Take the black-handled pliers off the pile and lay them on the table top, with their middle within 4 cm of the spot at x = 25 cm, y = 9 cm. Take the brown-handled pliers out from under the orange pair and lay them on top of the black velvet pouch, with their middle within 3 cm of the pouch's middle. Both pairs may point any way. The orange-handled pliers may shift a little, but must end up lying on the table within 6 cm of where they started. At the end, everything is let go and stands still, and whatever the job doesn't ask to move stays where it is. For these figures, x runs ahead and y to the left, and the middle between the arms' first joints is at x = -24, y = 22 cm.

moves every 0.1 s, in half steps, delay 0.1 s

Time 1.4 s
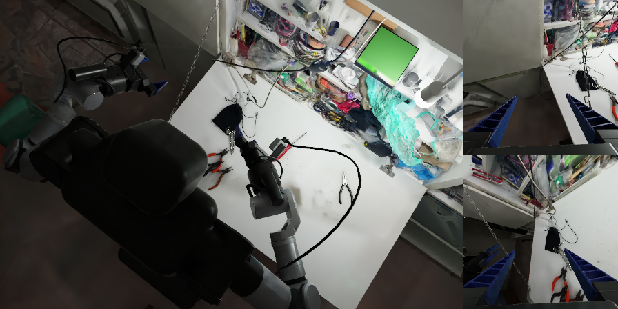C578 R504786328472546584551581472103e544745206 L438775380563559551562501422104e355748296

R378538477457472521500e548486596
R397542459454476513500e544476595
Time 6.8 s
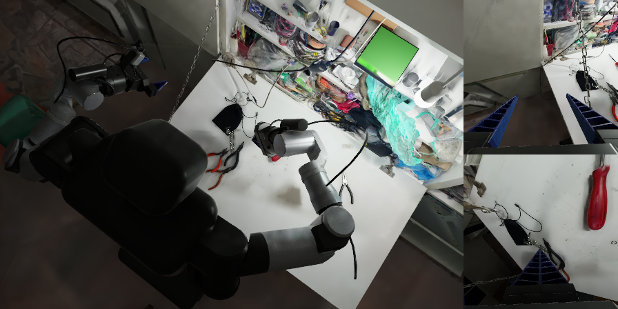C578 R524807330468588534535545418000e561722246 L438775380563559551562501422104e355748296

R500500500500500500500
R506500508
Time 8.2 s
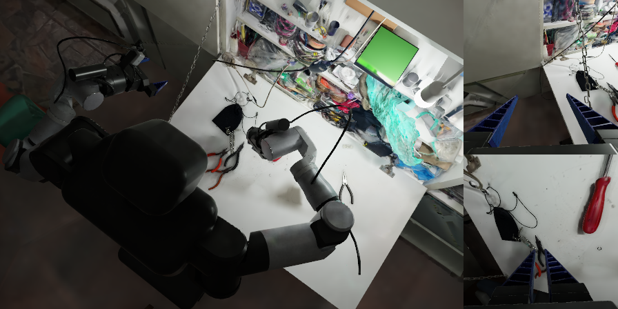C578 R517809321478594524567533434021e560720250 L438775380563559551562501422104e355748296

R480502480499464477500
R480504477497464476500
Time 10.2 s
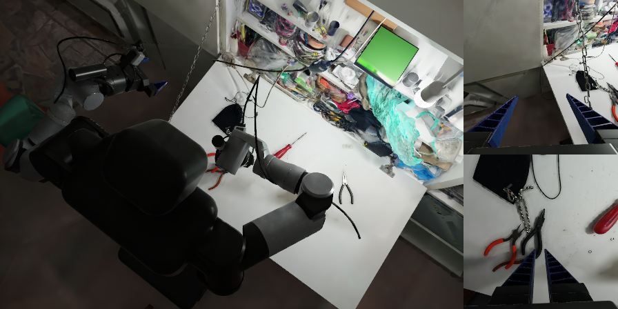C578 R505818309503598517598500483021e552724265 L438775380563559551562501422104e355748296

R502528504
R500522503
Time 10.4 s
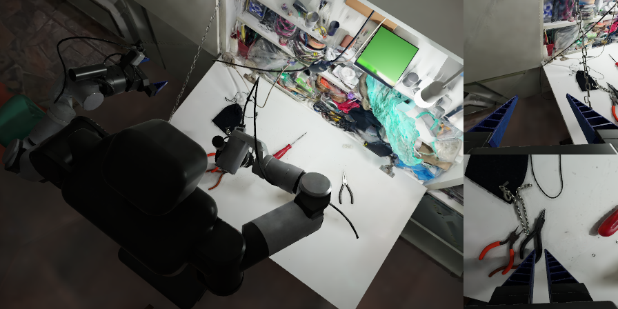C578 R506820309504598517598499482021e552725266 L438775380563559551562501422104e355748296

R501512501500500500478
R500504500500500500478
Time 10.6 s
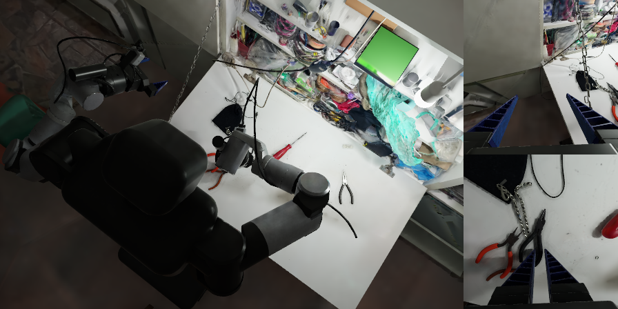C578 R506822309504598517598499482016e551726266 L438775380563559551562501422104e355748296

R501500501501500501489
R501500501500500500489
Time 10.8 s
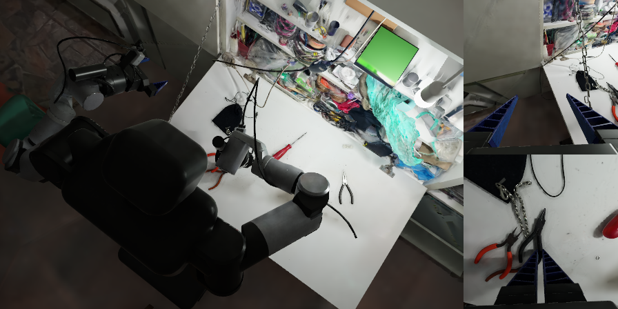C578 R506822309503598517598500482011e551726266 L438775380563559551562501422104e355748296

R500500500500500500490
R500492500
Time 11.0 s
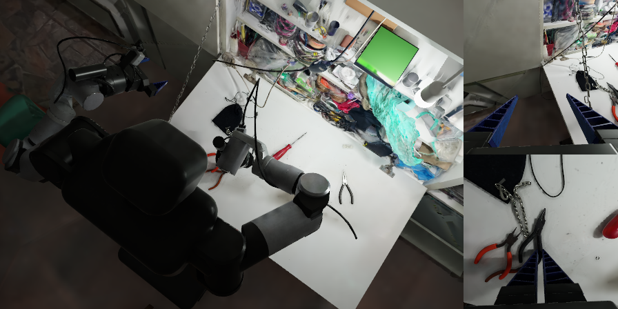C578 R506822309504598517598500482011e551726265 L438775380563559551562501422104e355748296

R500484500
R509462508
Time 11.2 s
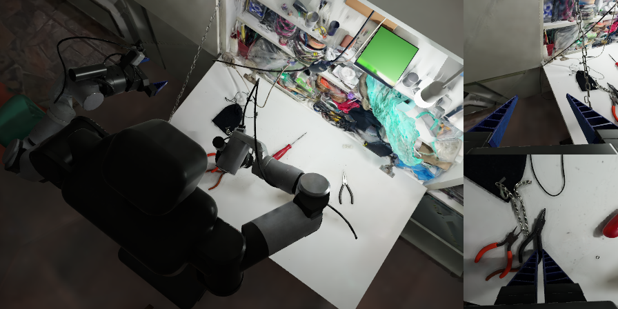C578 R505822309503599517598500482011e551726265 L438775380563559551562501422104e355748296

R518444516
R521448519
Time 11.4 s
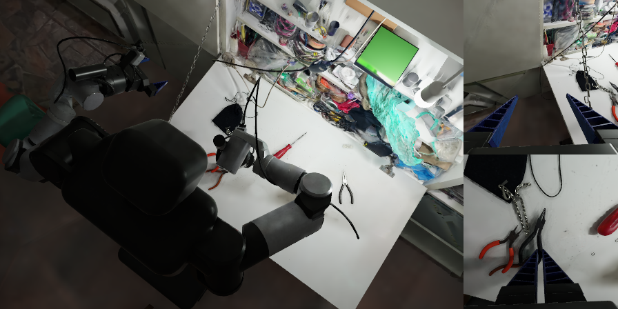C578 R507818309503599516598500482011e552723265 L438775380563559551562501422104e355748296

R517460517
R510480509
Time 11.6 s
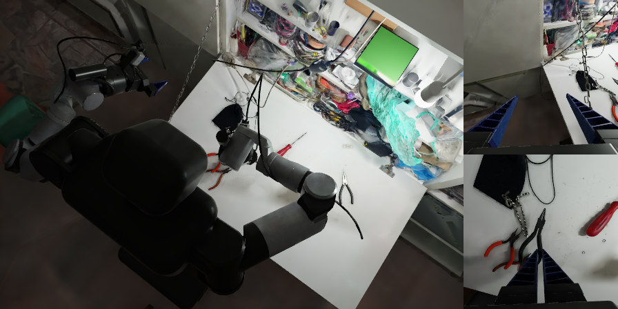C578 R509812311503599516598500482011e554720265 L438775380563559551562501422104e355748296

R505492507
hold
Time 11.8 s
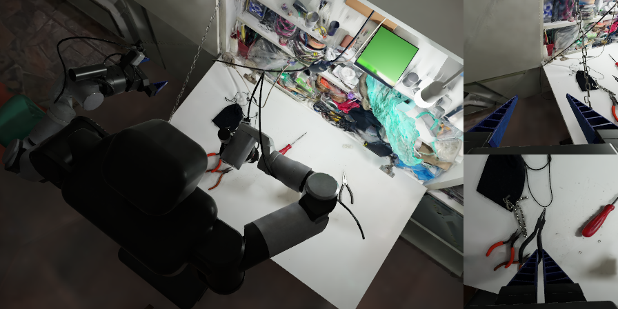C578 R509812311503599517598500482011e554719265 L438775380563559551562501422104e355748296

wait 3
R512494511
R522488517
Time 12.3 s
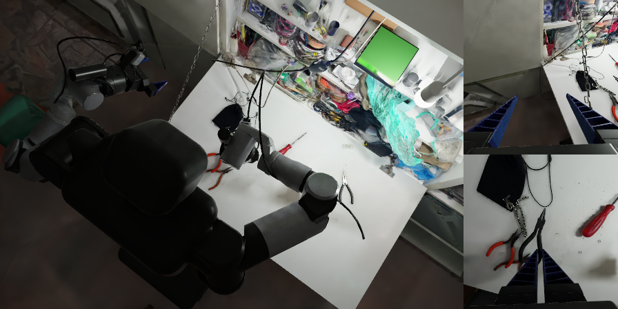C578 R510811311503599517599500483011e555718265 L438775380563559551562501422104e355748296

R550482537503510500490
R570480551504514501490
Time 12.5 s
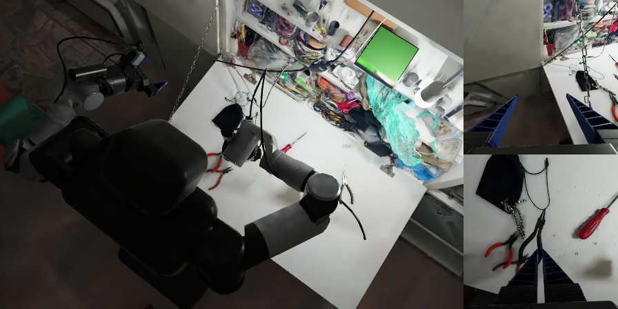C578 R514810314503599517598500481011e555717264 L438775380563559551562501422104e355748296

R584486562504520501490
R584492562504522504490
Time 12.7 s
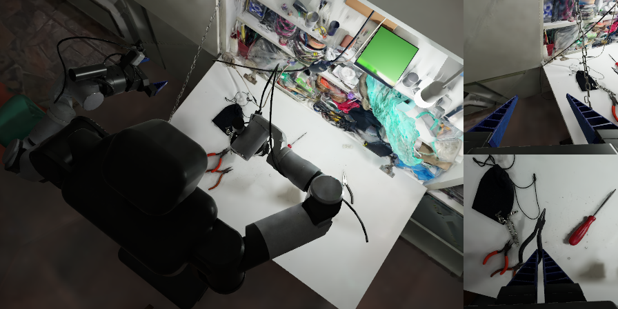C578 R522808320504598518597501475011e556715263 L438775380563559551562501422104e355748296

R586502560504522504490
R589510560504524501490
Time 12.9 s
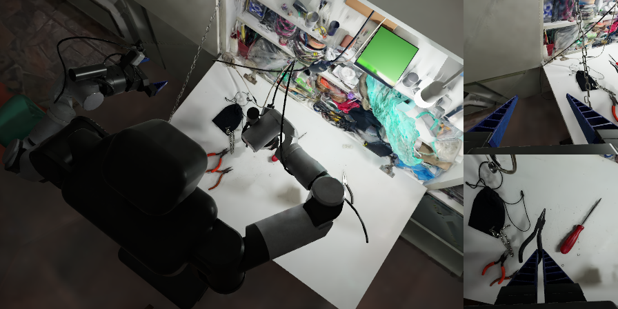C578 R531808326503598519595503469011e556715263 L438775380563559551562501422104e355748296

R580526555504524501490
R574538549503522503490
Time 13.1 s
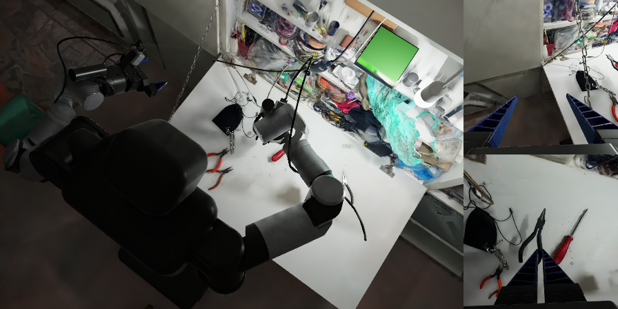C578 R539810333505598521592504461011e555716264 L438775380563559551562501422104e355748296

R557546535502518504490
R544548526503514503490
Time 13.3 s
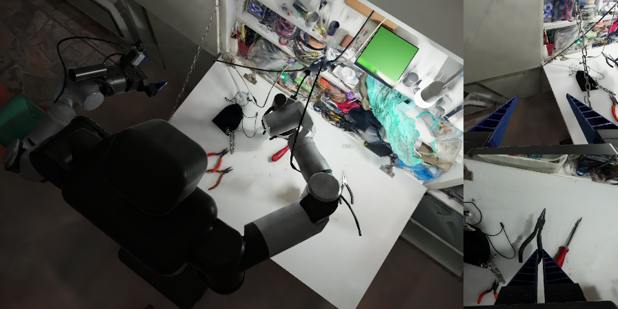C578 R545814337505598521590505456011e553719266 L438775380563559551562501422104e355748296

R525542514501508501490
R513534506
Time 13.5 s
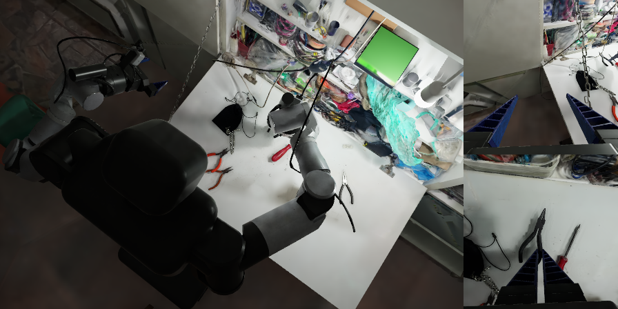C578 R547818338505598522589506454011e552721267 L438775380563559551562501422104e355748296

R506522502
R501514499
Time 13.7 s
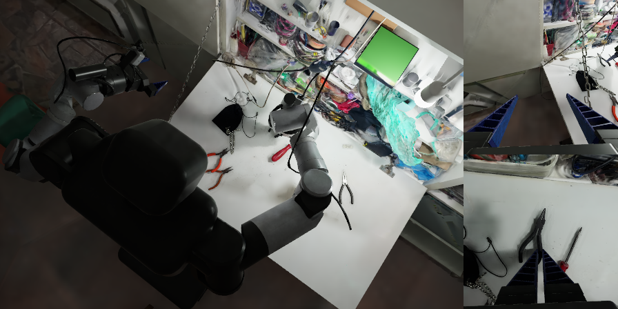C578 R548821339505597522588506453011e551723268 L438775380563559551562501422104e355748296

R501506499500500500514
R500504500500500500509
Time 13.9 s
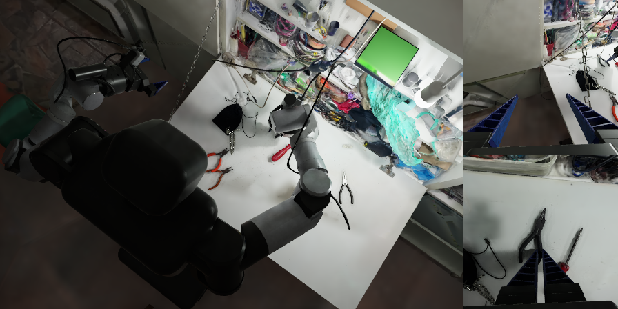C578 R548822339505597522588506453012e550723268 L438775380563559551562501422104e355748296

R501502499500500500507
hold
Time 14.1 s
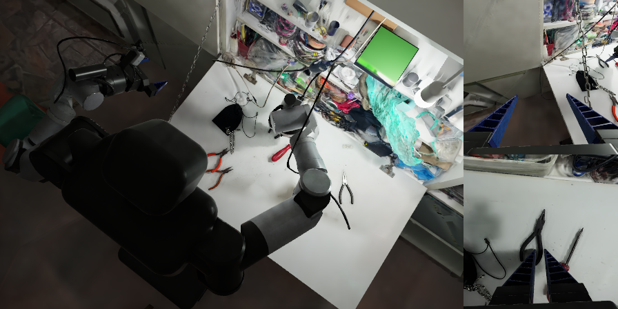C578 R548822339505597522588506453020e550723268 L438775380563559551562501422104e355748296

hold
hold
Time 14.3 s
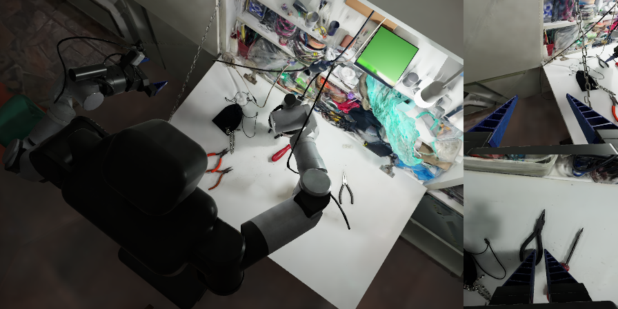C578 R548822339505597522588506453020e551723268 L438775380563559551562501422104e355748296

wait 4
R496490496
R493478493
R479458481497498500500
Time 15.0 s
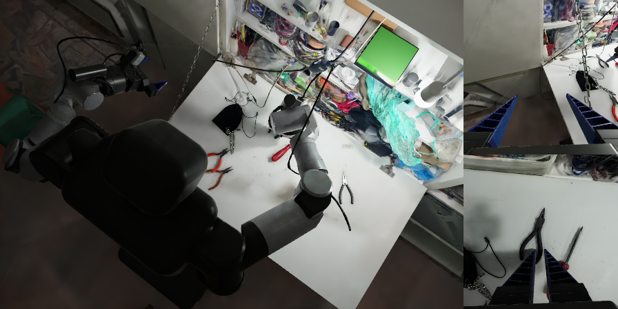C578 R548820337505598521588506453020e552722267 L438775380563559551562501422104e355748296

R464442474494496500500
R442446459493494502500
